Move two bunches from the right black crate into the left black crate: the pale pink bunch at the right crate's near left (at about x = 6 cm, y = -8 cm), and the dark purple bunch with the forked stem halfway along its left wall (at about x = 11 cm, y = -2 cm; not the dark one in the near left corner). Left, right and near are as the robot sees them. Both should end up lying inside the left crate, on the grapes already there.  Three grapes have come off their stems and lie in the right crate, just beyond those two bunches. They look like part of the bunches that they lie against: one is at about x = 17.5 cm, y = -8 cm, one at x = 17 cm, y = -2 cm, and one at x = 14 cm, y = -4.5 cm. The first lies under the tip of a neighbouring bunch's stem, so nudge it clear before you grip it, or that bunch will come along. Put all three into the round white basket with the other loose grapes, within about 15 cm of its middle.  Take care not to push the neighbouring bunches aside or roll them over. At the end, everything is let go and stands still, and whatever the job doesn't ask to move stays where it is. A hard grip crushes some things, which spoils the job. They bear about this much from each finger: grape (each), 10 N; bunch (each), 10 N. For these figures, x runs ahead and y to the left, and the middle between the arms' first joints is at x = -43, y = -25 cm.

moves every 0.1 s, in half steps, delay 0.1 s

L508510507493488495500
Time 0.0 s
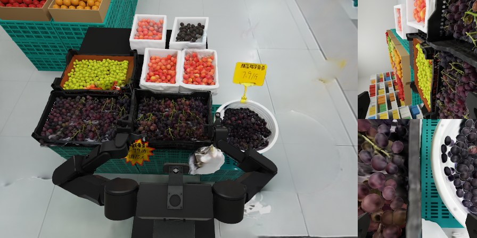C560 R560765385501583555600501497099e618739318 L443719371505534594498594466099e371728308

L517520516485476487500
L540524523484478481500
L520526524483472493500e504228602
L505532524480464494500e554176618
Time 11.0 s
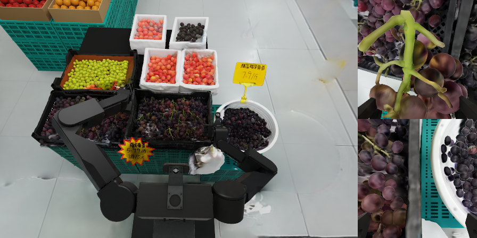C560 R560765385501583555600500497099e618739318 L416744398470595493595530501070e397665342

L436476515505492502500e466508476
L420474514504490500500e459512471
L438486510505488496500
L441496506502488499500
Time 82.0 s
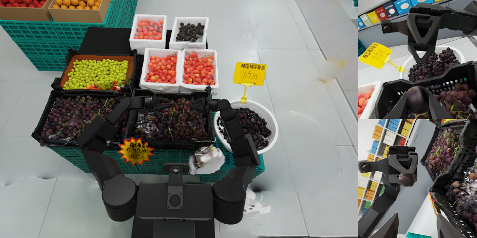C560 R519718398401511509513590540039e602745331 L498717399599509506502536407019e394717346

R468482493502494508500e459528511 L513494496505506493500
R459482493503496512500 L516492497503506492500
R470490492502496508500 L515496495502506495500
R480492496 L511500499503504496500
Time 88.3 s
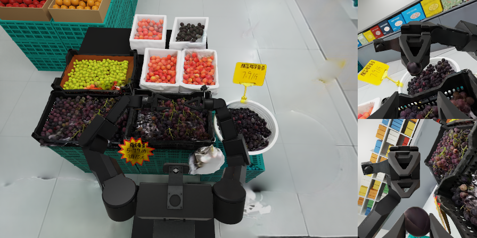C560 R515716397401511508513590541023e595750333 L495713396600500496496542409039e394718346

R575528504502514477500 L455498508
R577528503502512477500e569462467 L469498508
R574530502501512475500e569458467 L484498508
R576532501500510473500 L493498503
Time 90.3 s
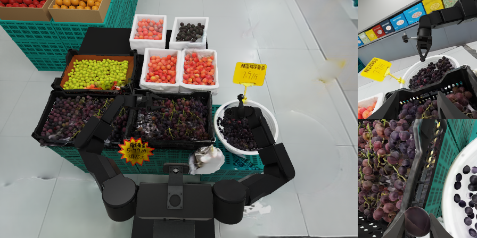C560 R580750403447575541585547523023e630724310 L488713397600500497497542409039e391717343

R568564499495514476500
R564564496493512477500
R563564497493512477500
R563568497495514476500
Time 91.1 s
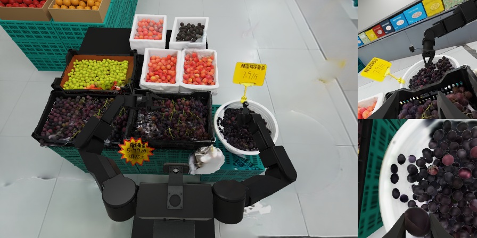C560 R602773405482587545598517506023e630724308 L488713397600500497497542409039e391717343

R534548493494508487500
R523540493495506489500
R520536499497504488500
R516540497496504491500
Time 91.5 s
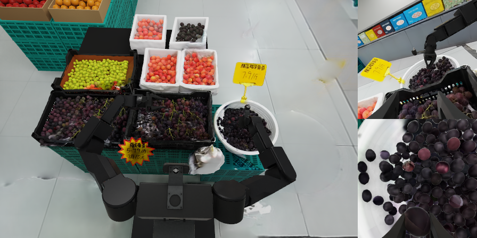C560 R608780404491589544600509502023e630725308 L488713397600500497497542409039e391717343

R515538495497504493500
R514532493497504493500
R513526494497504493500
R509524496497502495500
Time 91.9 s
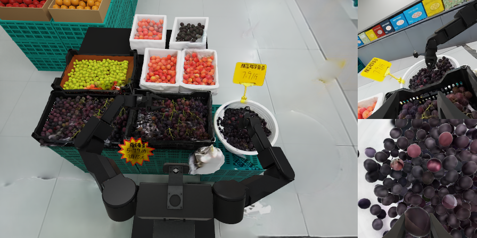C560 R611785404497590544600504498023e629727309 L488713397600500497497542409039e391717343

R507522497
R511524495497502495500
R511524495497504495500
R504518494
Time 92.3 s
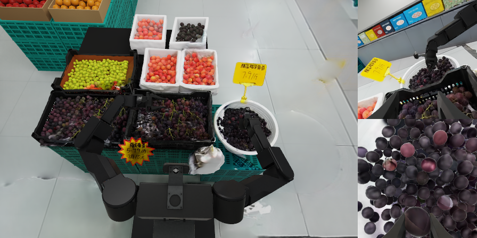C560 R613787405500590544600502497023e629727309 L488713397600500497497542409039e391717343

R500514496
R502510495
R503508496
R500508496
R503508496
R500508496
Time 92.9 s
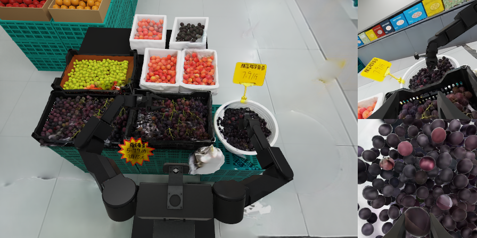C560 R613788404500590543600501497023e628727309 L488713397600500497497542409039e391717343

R501506497
hold
hold
hold
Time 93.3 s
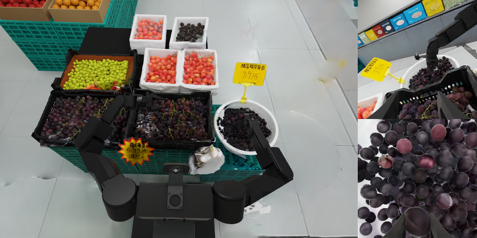C560 R613789404501590543600501496023e628728309 L488713397600500497497542409039e391717343

R498522501
R499542503
R498540496
R502538495
R504528500
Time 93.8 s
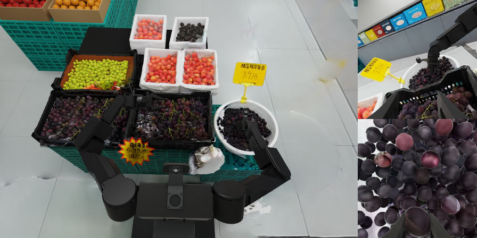C560 R613796404500590543600501497023e627731310 L488713397600500497497542409039e391717343

R503534501
R499526498
R501520497
R504514498
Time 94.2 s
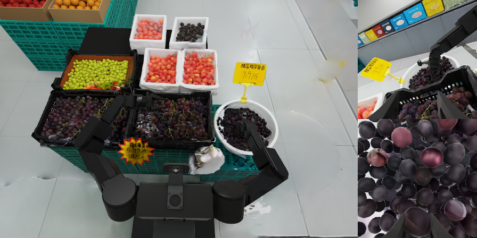C560 R613800404501590543600501497023e625732311 L488713397600500497497542409039e391717343

R502518499
R499514498
R499514498
R502514499
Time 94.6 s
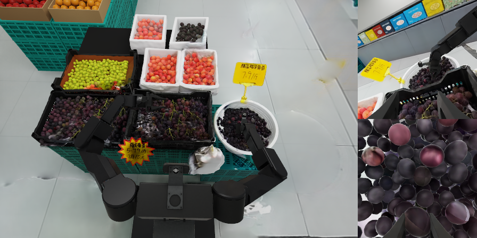C560 R613803405501590543600501496023e625733312 L488713397600500497497542409039e391717343

R501518497
R501514497
R501506497499498498514
R502500499499500498514
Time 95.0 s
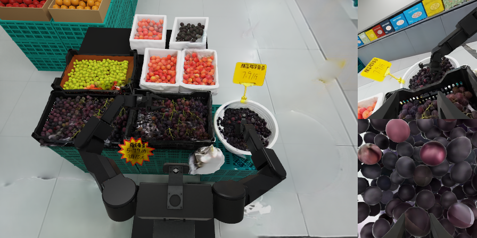C560 R613805404501590543600501497025e624734312 L488713397600500497497542409039e391717343

R500498500500500500509
hold
hold
hold
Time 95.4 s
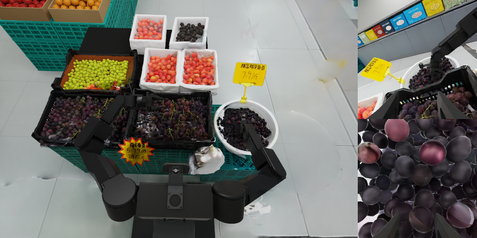C560 R613805404501590543600500497035e624734312 L488713397600500497497542409039e391717343

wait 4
R501466502
R503432501
R503404505
R503390512507500501500
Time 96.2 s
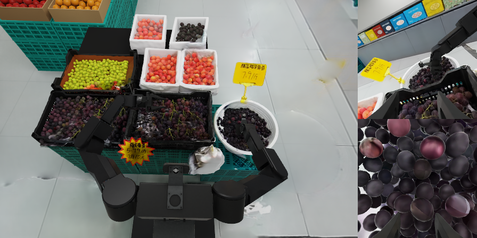C560 R613801403502592540600499497035e626732311 L488713397600500497497542409039e391717343

R497394512505500502500
R495400507
R495434509505498502500
R499464507507498501500
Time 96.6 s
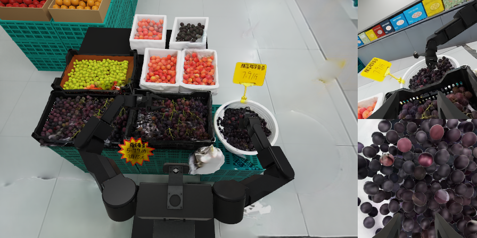C560 R613782404502591541600500497035e629726309 L488713397600500497497542409039e391717343

R500492500
R498494501
R499494498
R500494500
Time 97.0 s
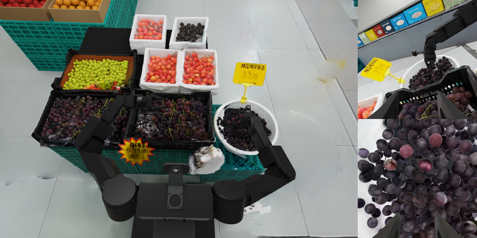C560 R613781404501591542600500497035e630725309 L488713397600500497497542409039e391717343

R502494499
hold
hold
hold
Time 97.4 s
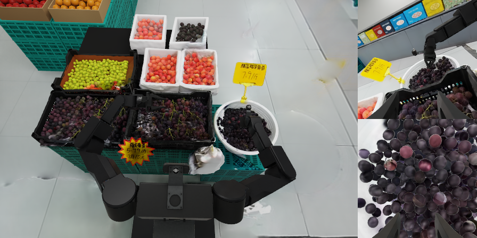C560 R613780404501590543600500497035e630724309 L488713397600500497497542409039e391717343

hold
hold
hold
hold
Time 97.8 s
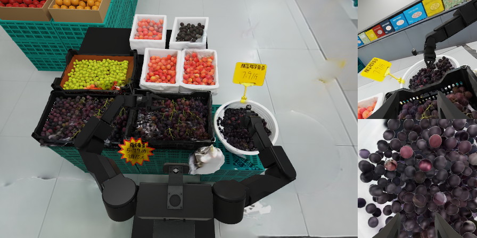C560 R613780404501590543600500497035e630724309 L488713397600500497497542409039e391717343

hold
hold
hold
hold
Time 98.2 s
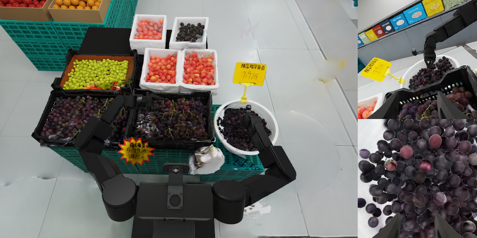C560 R613780404501590543600500497035e630724309 L488713397600500497497542409039e391717343

hold
hold
hold
hold
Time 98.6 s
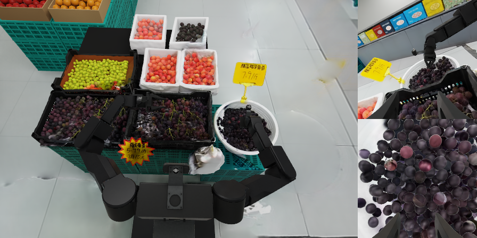C560 R613780404501590543600500497035e630724309 L488713397600500497497542409039e391717343

done
